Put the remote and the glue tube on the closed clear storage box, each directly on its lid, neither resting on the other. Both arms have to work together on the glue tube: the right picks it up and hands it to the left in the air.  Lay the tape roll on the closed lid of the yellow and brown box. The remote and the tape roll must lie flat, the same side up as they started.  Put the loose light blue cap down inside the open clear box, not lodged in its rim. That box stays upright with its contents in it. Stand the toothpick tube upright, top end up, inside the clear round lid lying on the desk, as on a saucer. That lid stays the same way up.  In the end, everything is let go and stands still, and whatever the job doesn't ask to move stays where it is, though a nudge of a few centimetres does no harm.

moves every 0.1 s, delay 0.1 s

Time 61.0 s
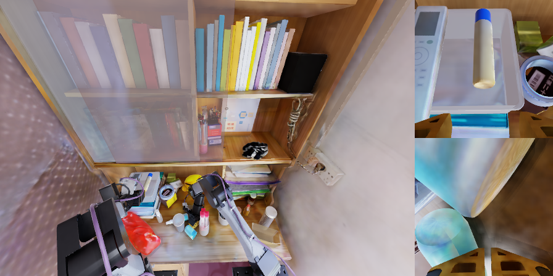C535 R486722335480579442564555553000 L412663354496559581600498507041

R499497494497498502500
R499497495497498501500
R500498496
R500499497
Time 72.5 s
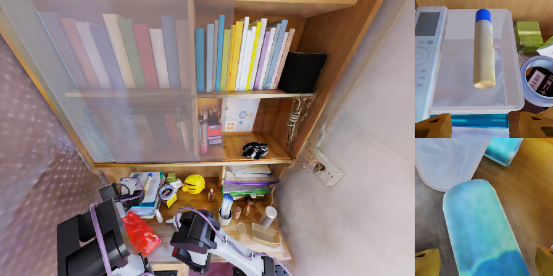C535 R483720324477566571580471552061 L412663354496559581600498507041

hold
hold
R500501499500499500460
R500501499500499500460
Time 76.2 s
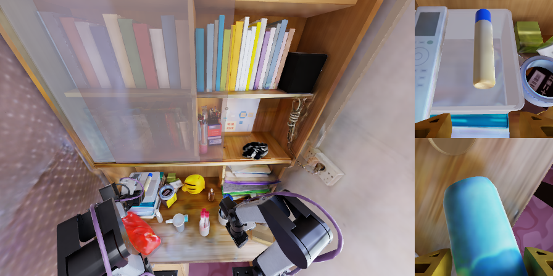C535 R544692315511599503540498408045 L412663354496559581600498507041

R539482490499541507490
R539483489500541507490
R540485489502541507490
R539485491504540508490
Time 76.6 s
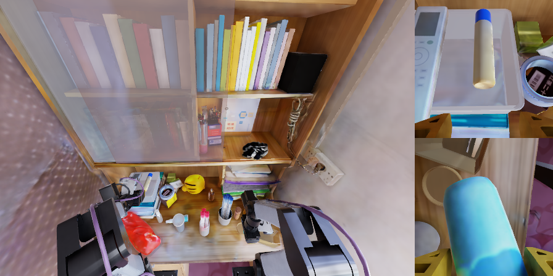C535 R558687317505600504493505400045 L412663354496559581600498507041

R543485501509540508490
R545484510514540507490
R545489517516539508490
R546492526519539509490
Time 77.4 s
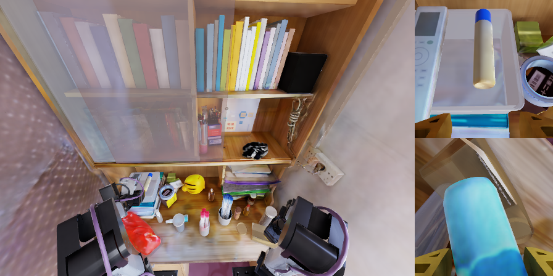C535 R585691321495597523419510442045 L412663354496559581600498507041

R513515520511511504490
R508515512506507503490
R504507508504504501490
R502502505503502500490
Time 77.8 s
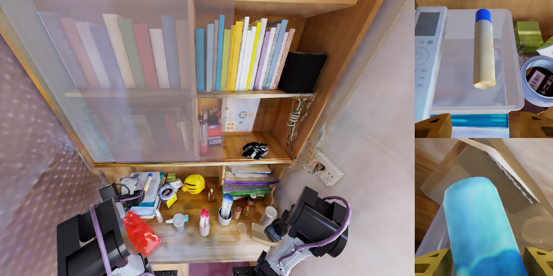C535 R587697324493596528414508449045 L412663354496559581600498507041

R502497505503502499490
R501497503503502500490
R500497502
R499498501
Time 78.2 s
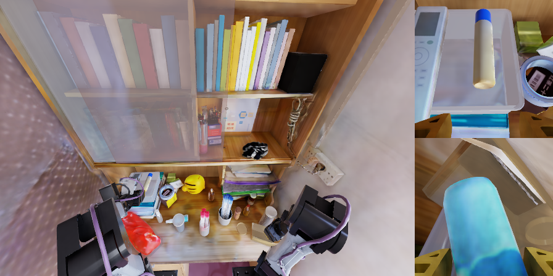C535 R587697325494595530414510450045 L412663354496559581600498507041

R499498500
R499498500
R500497501
R501497502
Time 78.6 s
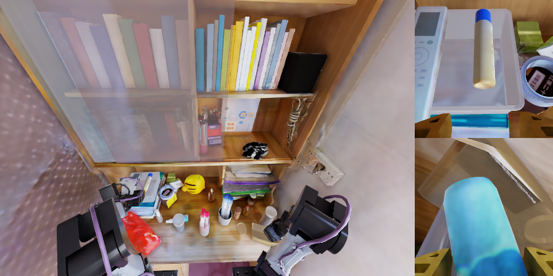C535 R587697325492595530413509451045 L412663354496559581600498507041

R502497502
R502498501
hold
hold
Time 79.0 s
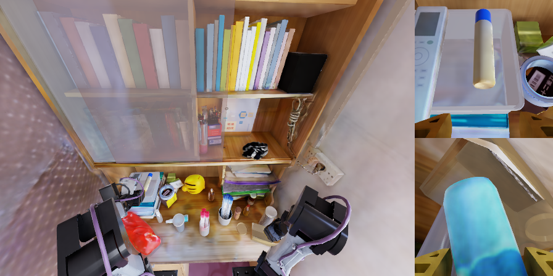C535 R587696325493595531413509451045 L412663354496559581600498507041

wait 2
R503504504501499499490
R506509508502499497490
R506516508
R503523506500499500490
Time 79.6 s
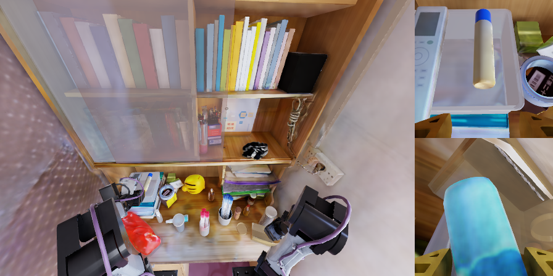C535 R589697327495594533413513452044 L412663354496559581600498507041

R500526502
R499525501498499501490
R498521501498499501490
R496519498498499502490
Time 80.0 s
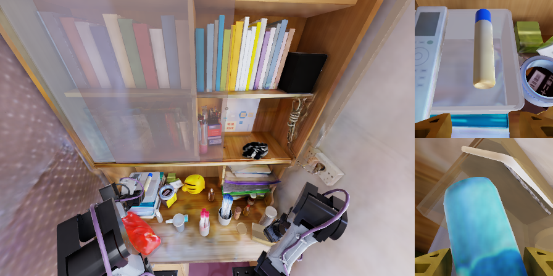C535 R588704327494595532413510452044 L412663354496559581600498507041

R496513497498499502490
R495509497498499502490
R495506497498499502490
R495506497498499502490
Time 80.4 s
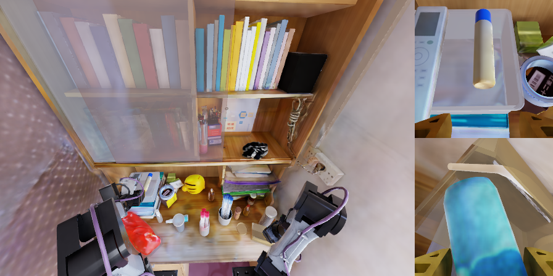C535 R588706326493595531413510452044 L412663354496559581600498507041

R495506497498499502490
R494506497498499502490
R494506497498499502490
R495505497498499502490
R497504498
R498502499
hold
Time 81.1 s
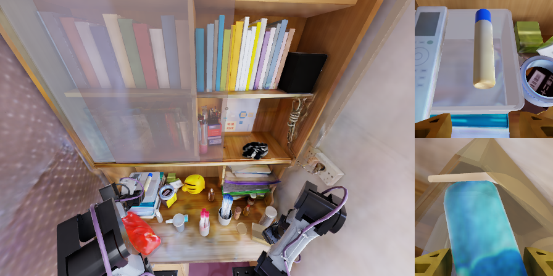C535 R587707325492595529413507451044 L412663354496559581600498507041

hold
hold
R501500501500500500514
R501500501500500500505
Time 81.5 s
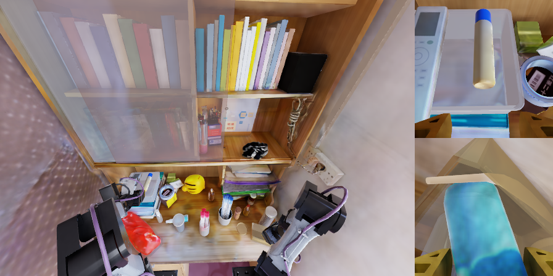C535 R587707325492595530413507451045 L412663354496559581600498507041

hold
hold
hold
hold
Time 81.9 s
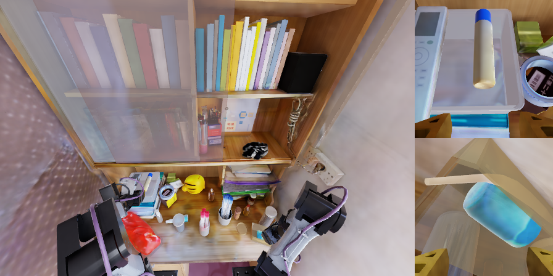C535 R587708325492595529413507451049 L412663354496559581600498507041

hold
R498493499499500501500
R495486496497500502500
R495478495497500503500
R496471496
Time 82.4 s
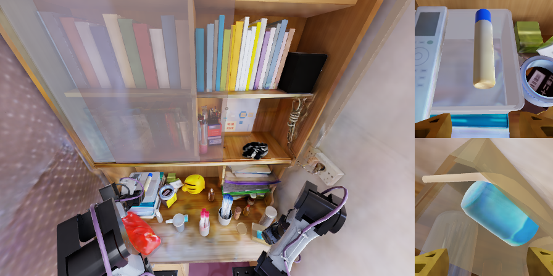C535 R587705325491595529413506451049 L412663354496559581600498507041

R497470497498499501500
R495472494498498501500
R495476486496492499500
R497478480495486497500
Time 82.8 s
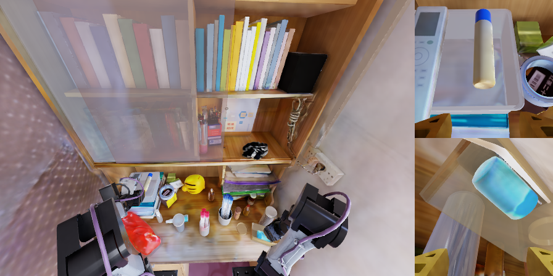C535 R587697326492595530414508450049 L412663354496559581600498507041

R495485470494476495500
R494491461493468493500
R491496460493461491500
R488500461493457490500
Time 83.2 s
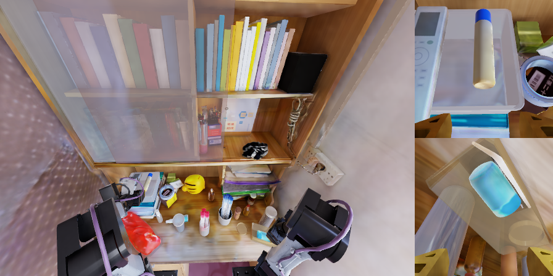C535 R587693320491596526430513430049 L412663354496559581600498507041

R483501469493454490500
R483500477495453490500
R483497487496453490500
R482496493497453490500
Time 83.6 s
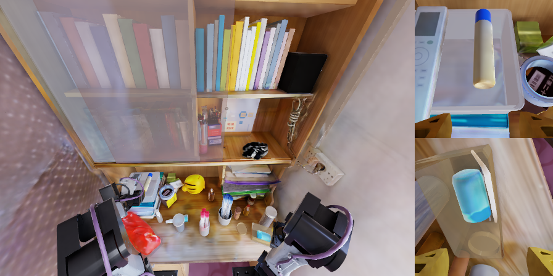C535 R584693315491597521467517407049 L412663354496559581600498507041

R484494500499453490500
R487492505500454489500
R487491507501454490500
R487490509502454490500
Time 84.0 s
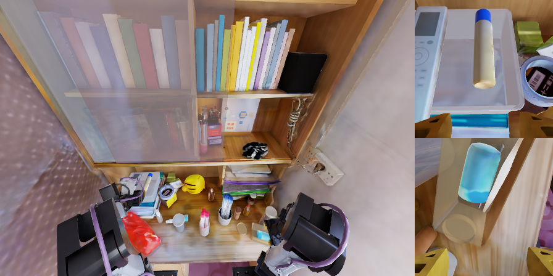C535 R578692317489598518514520403049 L412663354496559581600498507041

R488489512505454491500
R487488514507454491500
R485489514508454492500
R484489514509453493500
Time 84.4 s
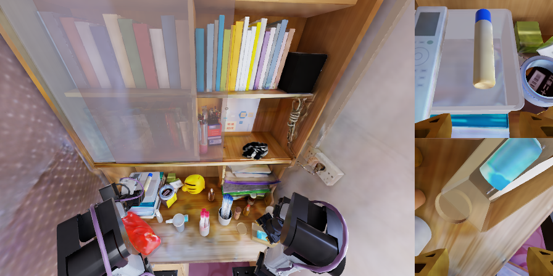C535 R574691321488598518557522421049 L412663354496559581600498507041

R484489515510453493500
R485490516511453494500
R485490518512453494500
R486491520513453494500
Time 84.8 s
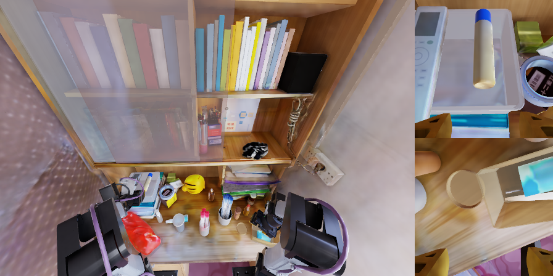C535 R569689325484597520587524456049 L412663354496559581600498507041

R486492522514453494500
R486492524515453494500
R486493526516453494500
R486492528517453495500
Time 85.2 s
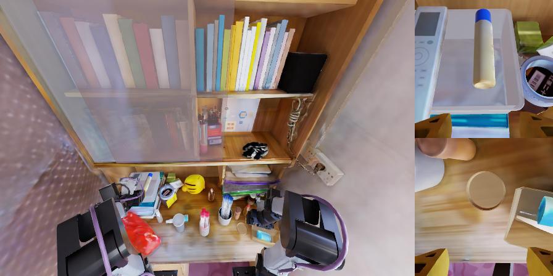C535 R564688330478595521597522501049 L412663354496559581600498507041

R487492530519453496500
R488492531520453496500
R490493531522453497500
R492493530523454498500
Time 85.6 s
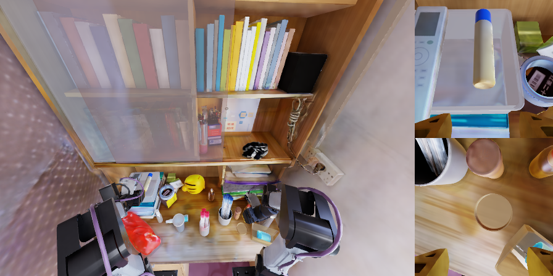C535 R561688338470593523588517545049 L412663354496559581600498507041

R493495529524454501500
R494496527525455502500
R494498523524458505500
R495500518522461507500
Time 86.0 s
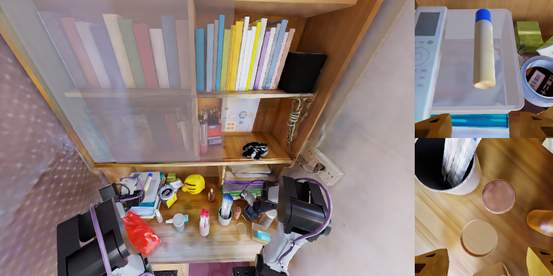C535 R559689345458587524560507580049 L412663354496559581600498507041

R496504519519468507500
R496508518516475506500
R491513510508485505500
R489517504502492504500
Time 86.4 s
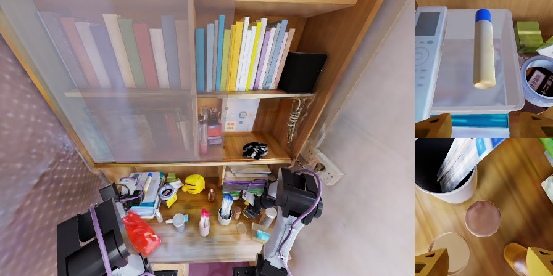C535 R558693351447582523537498593049 L412663354496559581600498507041

R491511503501496503500
R494504505503498502500
R497497506504499502500
R498496506504499502500
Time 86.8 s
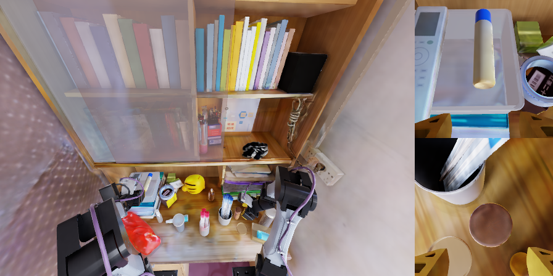C535 R557697351446582521535499594049 L412663354496559581600498507041

R497496504503499502500
R497496503502499502500
R497497502
R498497502
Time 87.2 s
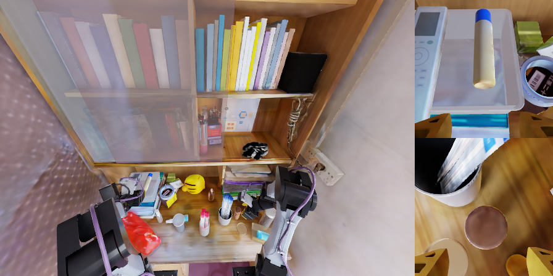C535 R557696351445581522535498594049 L412663354496559581600498507041

R499498502
R499498501
hold
hold
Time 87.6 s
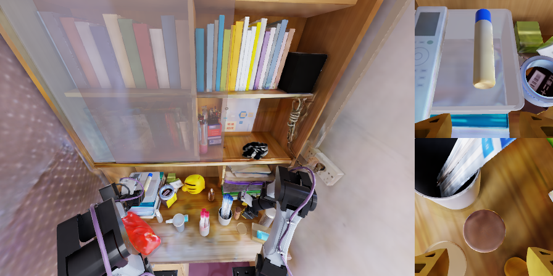C535 R556696352444580522534498594049 L412663354496559581600498507041

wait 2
R498506505501500500507
R496512510502500500507
R492520511
R491525509
R490525503498502501500
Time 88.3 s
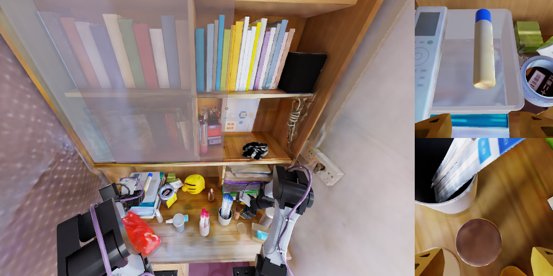C535 R554700354444580522531496595055 L412663354496559581600498507041

R491523498496503502500
R494516497496503502500
R497511497496503502500
R499506498497503501500
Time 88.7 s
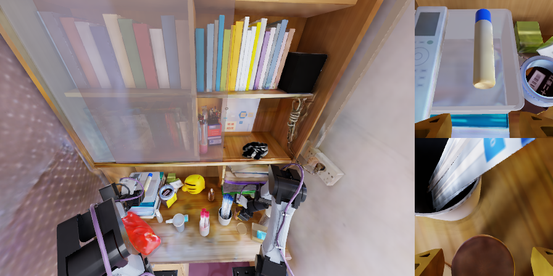C535 R552705354443580520531498595055 L412663354496559581600498507041

R500505498498503501500
R500505498498503501500
R500505498498503501500
R499505497497502501500
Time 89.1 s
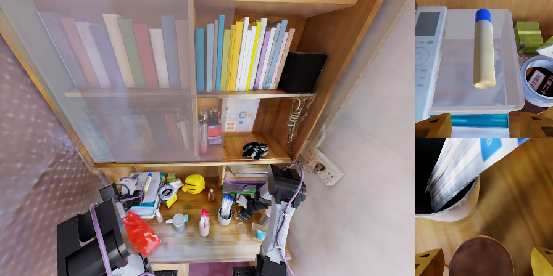C535 R552705354443580521532498595055 L412663354496559581600498507041

R499503497
R500502498
hold
hold
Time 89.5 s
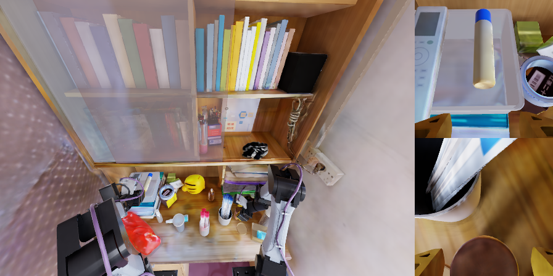C535 R552706354443580520533500594055 L412663354496559581600498507041

hold
hold
R500500499500500500460
R500500499500500500460
R500500499500500500463
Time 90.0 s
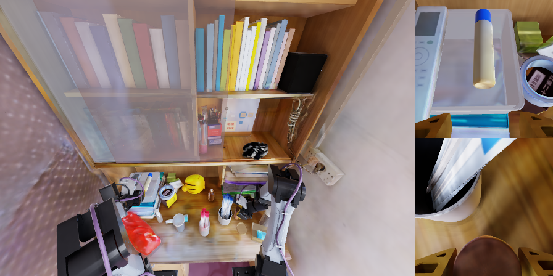C535 R552706354443580520533500594034 L412663354496559581600498507041

R500500499500500500467
R500500499500500500467
R500500499500500500467
R499492494498500500490
R498484488496501501490
R499475487496501501490
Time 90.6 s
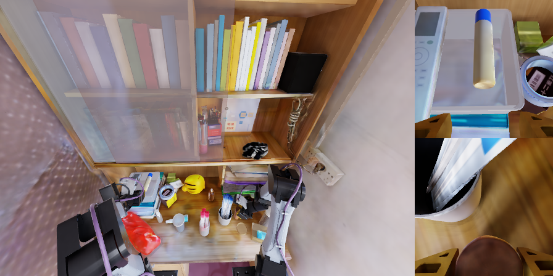C535 R551706353443580519533501594034 L412663354496559581600498507041

R501467489497501500490
R507466492500503498490
R511469491500505496490
R513476486502508496490
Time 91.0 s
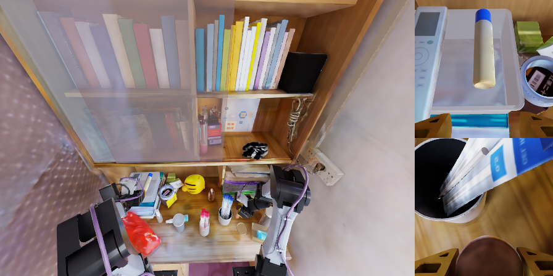C535 R552697352443580521534500594034 L412663354496559581600498507041

R515482483504510495490
R514489474504512496490
R514492471504514496490
R515495477505513497490
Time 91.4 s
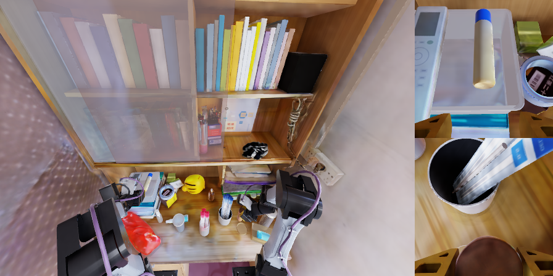C535 R554694342446580527544500590034 L412663354496559581600498507041

R515497485506511499490
R511505494504507499490
R505511496501504499490
R501509499
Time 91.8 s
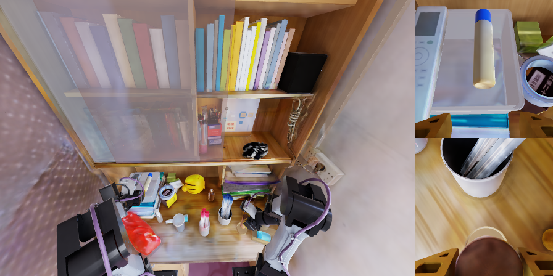C535 R557695337449579532552499585034 L412663354496559581600498507041

R501507498
R502502500
R502501500
hold
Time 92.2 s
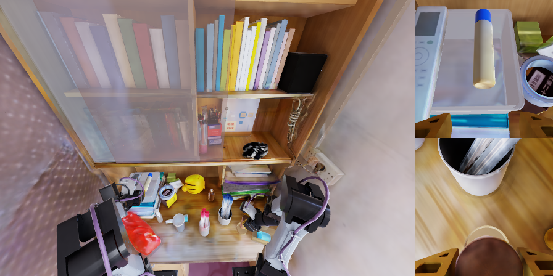C535 R557697337448579532552500585034 L412663354496559581600498507041

hold
hold
hold
hold
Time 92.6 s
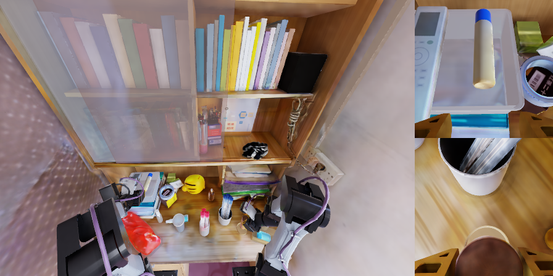C535 R557697336449579532553499585034 L412663354496559581600498507041

hold
R503505504502500499490
R505511508503500498490
R504517506
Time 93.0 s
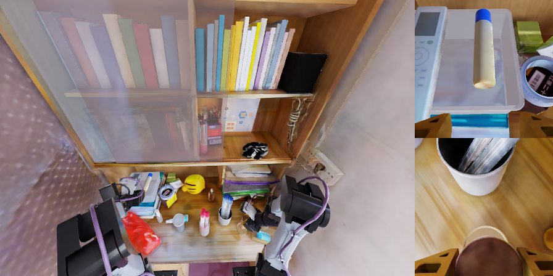C535 R557698337449579533553498585034 L412663354496559581600498507041

R504520505
R502517501500500500490
R500514497498500501490
R500508498
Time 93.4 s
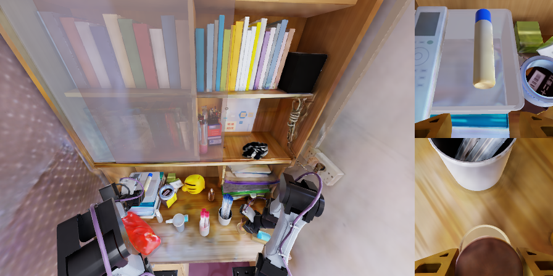C535 R557704336448579532553500585034 L412663354496559581600498507041

R501504500
R502501502
R501501502
R501501501
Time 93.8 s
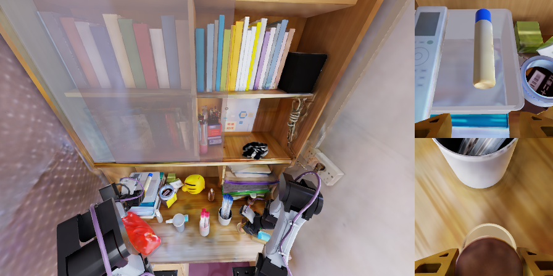C535 R557705336448580532553501585034 L412663354496559581600498507041

R501501501
hold
R501500502
R501500502
R502500502
R501500502
R501499502
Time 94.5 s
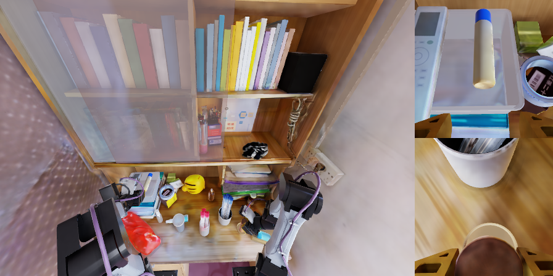C535 R557705336448580532553501585034 L412663354496559581600498507041

R500499502
hold
hold
hold
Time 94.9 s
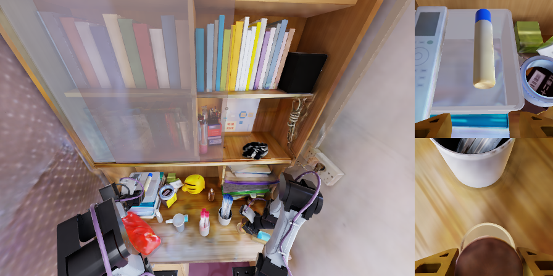C535 R557705336448580532553501585034 L412663354496559581600498507041

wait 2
R500500500500500499514
R500500500500500500514
R500500500500500500512
hold
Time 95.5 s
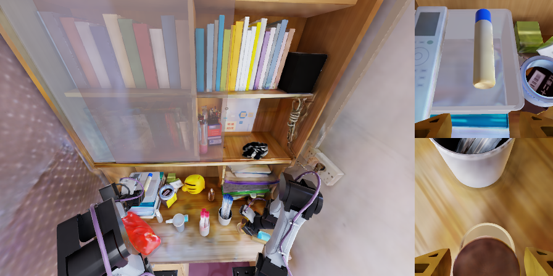C535 R557705336448580532553501585046 L412663354496559581600498507041

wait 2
R501494496499500500500
R502488491497500501500
R503480490497500501500
R505475491
R505474491
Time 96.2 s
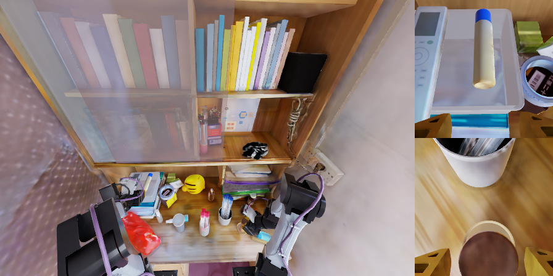C535 R558702336449580532553501585046 L412663354496559581600498507041

R504475489497499502500
R502476488497499502500
R502475487497499502500
R499474487496499503500
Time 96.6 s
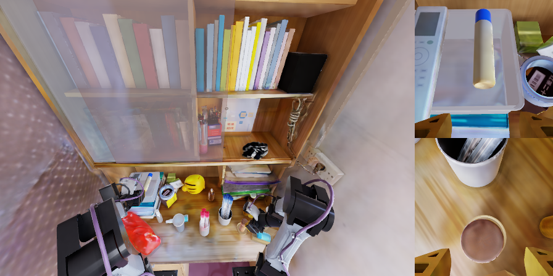C535 R561694335449580532554500584046 L412663354496559581600498507041

R498473487496499503500
R499469486496499503500
R501465486496499503500
R503469491498499501500
